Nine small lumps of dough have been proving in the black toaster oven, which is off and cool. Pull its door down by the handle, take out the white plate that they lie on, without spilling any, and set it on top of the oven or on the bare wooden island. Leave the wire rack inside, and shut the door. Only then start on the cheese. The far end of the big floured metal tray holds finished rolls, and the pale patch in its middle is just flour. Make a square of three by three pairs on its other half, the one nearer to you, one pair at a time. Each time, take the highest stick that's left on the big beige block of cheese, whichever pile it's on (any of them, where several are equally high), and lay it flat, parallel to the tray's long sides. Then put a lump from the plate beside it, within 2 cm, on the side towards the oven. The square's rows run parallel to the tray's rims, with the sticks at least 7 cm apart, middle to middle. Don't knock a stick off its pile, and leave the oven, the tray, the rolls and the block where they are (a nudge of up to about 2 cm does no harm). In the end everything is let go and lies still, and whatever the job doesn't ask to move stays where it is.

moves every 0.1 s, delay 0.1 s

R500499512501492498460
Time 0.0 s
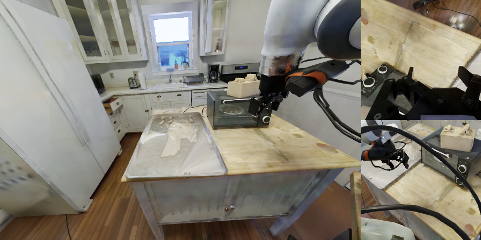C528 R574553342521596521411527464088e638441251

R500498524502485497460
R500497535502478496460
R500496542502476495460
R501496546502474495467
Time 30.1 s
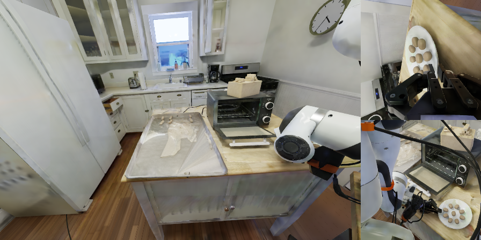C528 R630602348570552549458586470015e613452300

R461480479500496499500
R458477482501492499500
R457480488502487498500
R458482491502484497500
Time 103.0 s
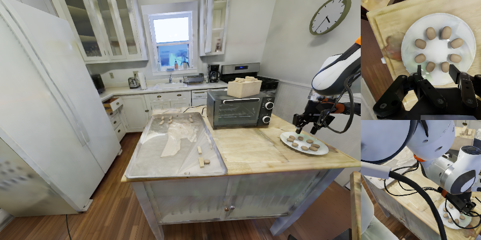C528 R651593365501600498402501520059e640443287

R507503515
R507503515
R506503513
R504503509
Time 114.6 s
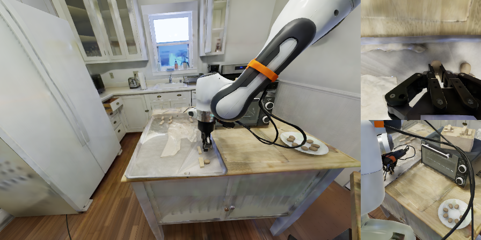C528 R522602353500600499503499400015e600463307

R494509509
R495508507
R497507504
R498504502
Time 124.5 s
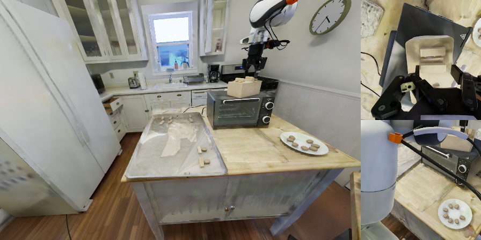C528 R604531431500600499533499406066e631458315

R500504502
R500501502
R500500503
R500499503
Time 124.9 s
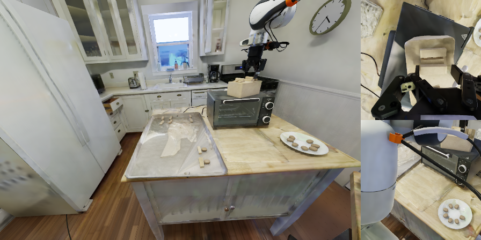C528 R604532431500600499533499406066e631458315

hold
hold
hold
hold
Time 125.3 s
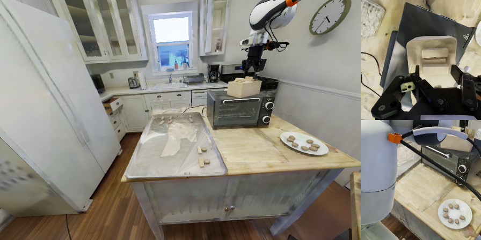C528 R604532432500600500533500406066e631458315

hold
hold
hold
R500500500500500499460
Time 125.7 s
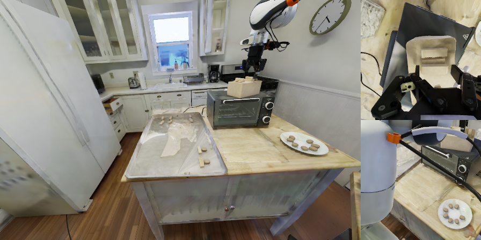C528 R604531432500600500533500406066e631457314

R500500500500500499460
R500500500500500499460
R500500500500500499460
R500500500500500499460
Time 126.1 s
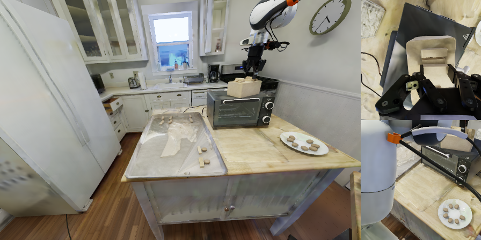C528 R604531432500600500533501406050e631457314

R500500500500500499460
R500500500500499499460
R500500500
hold
R501500500
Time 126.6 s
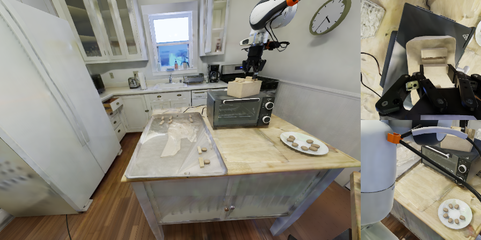C528 R604531432500600501533500406050e631457314

R501500500
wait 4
R500486500
R500472500
R491464495499500500490
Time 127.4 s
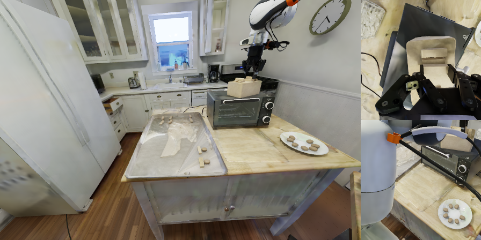C528 R604530432501600501533500406050e631457314

R482461490499501501490
R470472484499502501490
R462484480499503501490
R458493477499504501490
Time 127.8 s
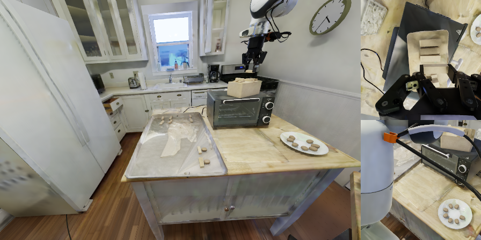C528 R598520428501600501533501406050e630456312

R458499475499505500490
R460502473499505500490
R462503472499505500490
R464505473500505500490
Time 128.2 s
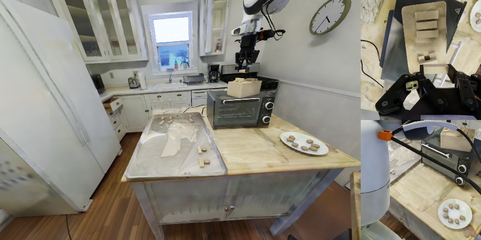C528 R584520421501600500531499405050e626454309

R464507474501505501490
R464510475501505501490
R464512475501505501490
R465516476501505501490
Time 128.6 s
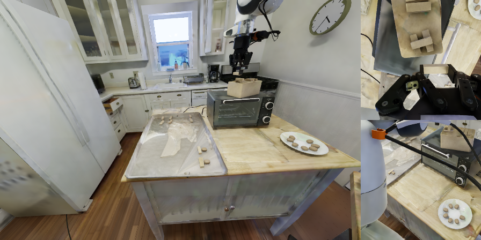C528 R574522414501600499528499404050e624453306

R466518477501505501490
R467521478501505501490
R468523479501505500490
R470526480501505500490
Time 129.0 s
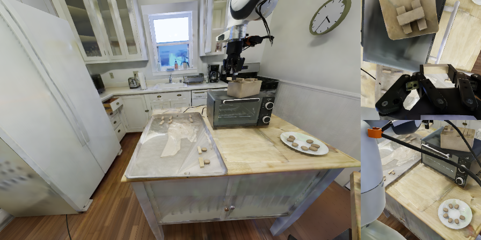C528 R561529406500600499524499403050e622452304

R471527481502505500490
R472530483502506501490
R474531484502506501490
R475533485501505501490
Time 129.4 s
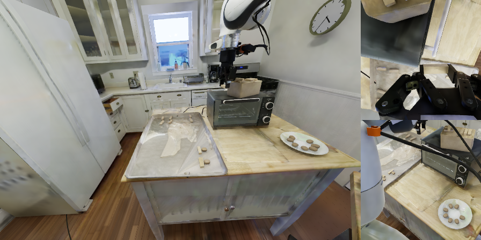C528 R552538400501600499521499402050e619452303

R475534486501505500490
R474536487501505501490
R472537488501505501490
R472538488501505501490
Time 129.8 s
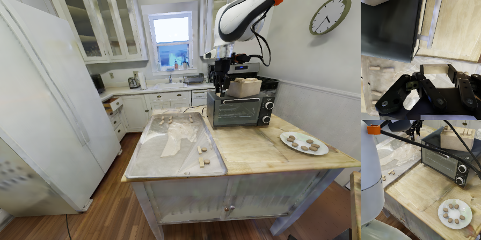C528 R545548394501600499517499402050e617453303

R472538489501505501490
R472537489501505501490
R471537489501505501490
R471537489501505501490
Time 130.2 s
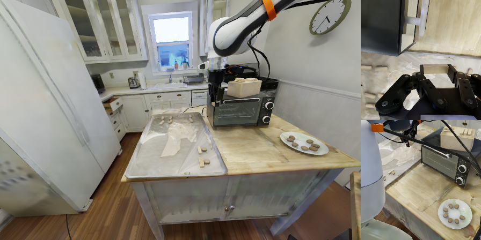C528 R539558389501600499515499401050e614454304

R471537489501506501490
R471538489501506501490
R471538489501506501490
R471538490501505501490
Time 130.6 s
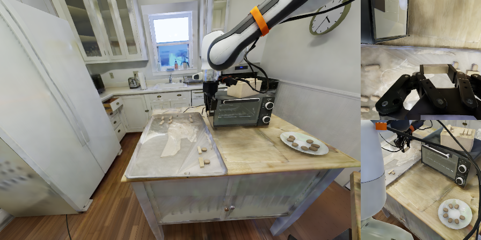C528 R530570383501600500510500401050e610458307

R470538490500505501490
R471538490500505501490
R471538491501506501490
R472540494501506501490
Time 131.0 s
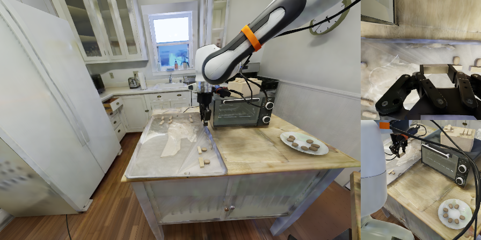C528 R522581377501600499508499400050e605462310

R474542496501505501490
R478542500501504501490
R482539504501503501490
R486534507501503500490
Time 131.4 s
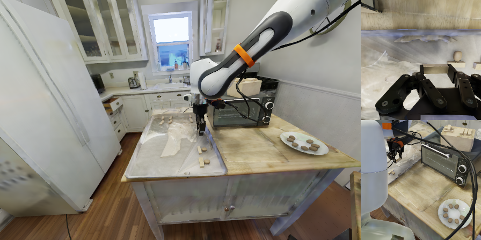C528 R517592373501600499506499400050e601467312

R489523509501503500490
R491519510501503501490
R492516511502503501490
R493515511502502501490
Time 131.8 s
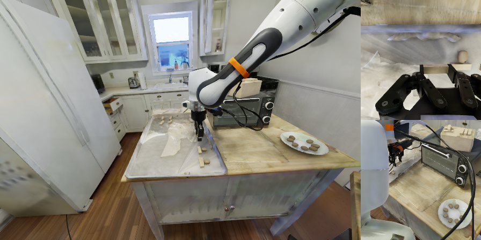C528 R516598373501600499505499400050e598471314

R493515510
R493515509
R493514509
R494514509
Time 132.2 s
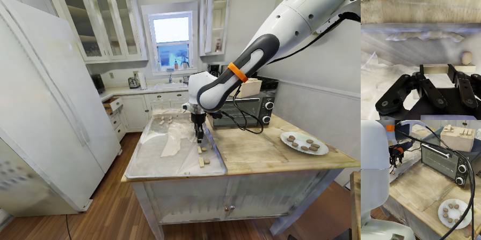C528 R516602373500600499505499400050e598472315

R494514509501503500490
R494511510501503500490
R494508510
R494506510
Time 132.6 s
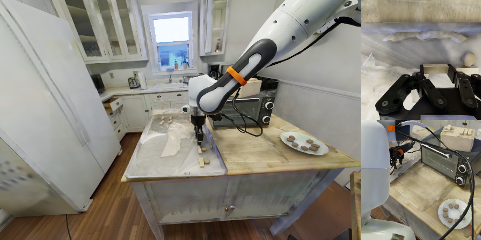C528 R515604373501600499505499400050e597473316

R494504510
R495504509
R495504509
R495504508
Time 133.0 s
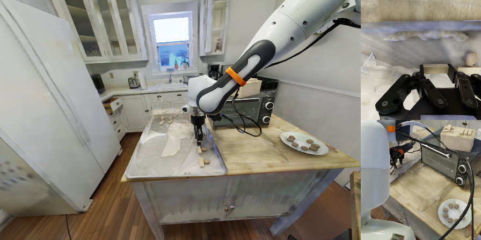C528 R515604374500600499504499400050e596474316

R496504505
R498503503
hold
hold
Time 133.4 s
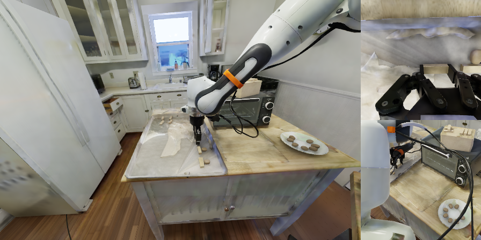C528 R514606375500600500503500400050e595476317

R501498500
R501498499
R501498499
R501499499
R501499499
R501499499
R501499499
R501499499
R501499499500500500514
R501499499500500500512
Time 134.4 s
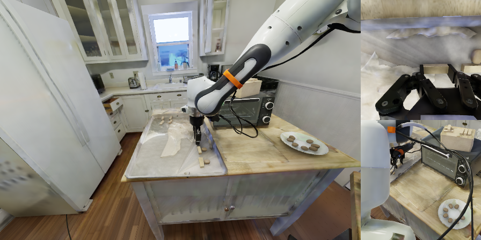C528 R514605375500600500503500400050e595476317

R501499499500500500512
R501499499500500500507
R501499499
R501499499
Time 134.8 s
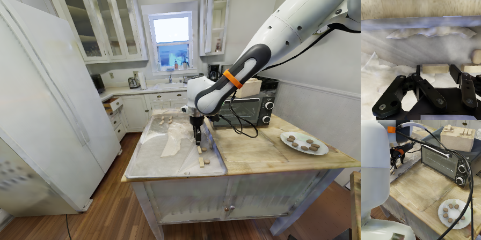C528 R514605375500600500503500400062e596475316

R501499499
R501499499
R501499499
R501499499
R501499499
R502485498
R502471498
R508460496
R515454492
R528461487498499499500
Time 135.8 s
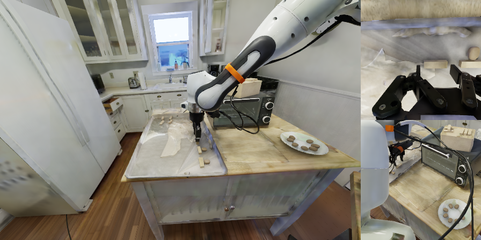C528 R514597376500600503503503400062e598471314

R538471482497498500500
R546484479496497500500
R549493477496496500500
R548497477497496502500
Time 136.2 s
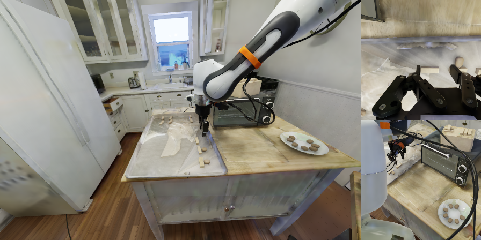C528 R526590373502600503504502400062e605462309

R546499476497495503500
R545498476497495503500
R545496477498495503500
R544495478498495503500
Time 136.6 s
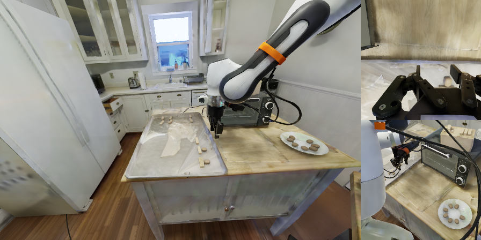C528 R540591368503600502508501400062e611456304

R543495479498495503500
R543495480498496503500
R542495482499496503500
R542495483499495503500
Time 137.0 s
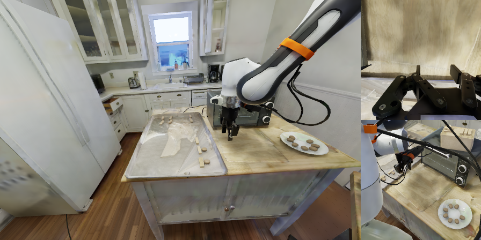C528 R554591362503600501512500401062e617450298

R542494484499495503500
R542494486499495503500
R541494488500495503500
R541494490500495503500
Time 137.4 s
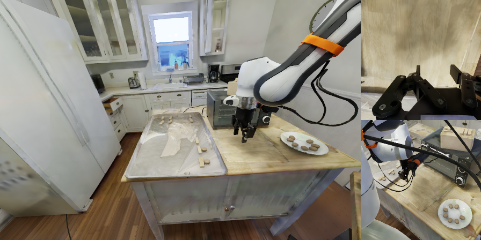C528 R569592358503600500516500401062e622446292

R541495491500495503500
R542495493500495503500
R542495496500495503500
R543495498501495503500
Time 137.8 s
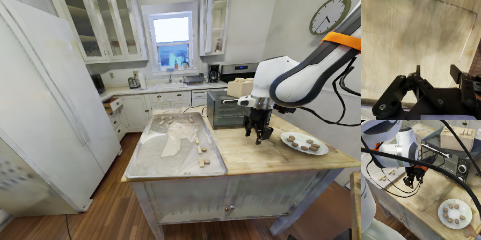C528 R583592354502600499520499402062e626444286

R543495500501495503500
R543495502501495502500
R543495503501495502500
R542495505501495503500
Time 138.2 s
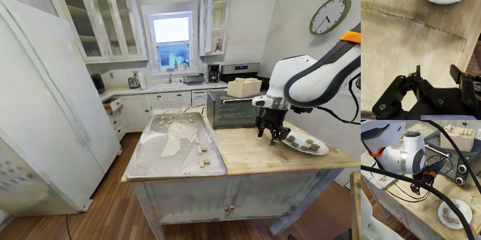C528 R597592353503600499523498403062e630442281

R542496507501495503500
R543496508501495503500
R543497510501495502500
R543497511502495502500
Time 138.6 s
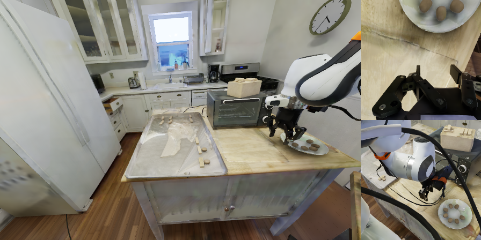C528 R612593353502600499527498404062e632441279

R543497513502495502500
R544498514502495502500
R545498515501495502500
R545498515501494502500
